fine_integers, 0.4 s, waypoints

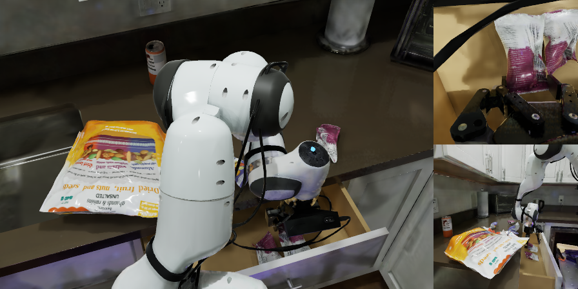R 364 -274 -120, 9 4 -99, -10 99 4, 65. Camera -316 -5 1047, 64 -7 -76, -12 -99 0
36365,-27397,-12041,-1565,30413,613,6541

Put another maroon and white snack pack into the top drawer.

35847,-27966,-13506,-1727,30369,210,2546
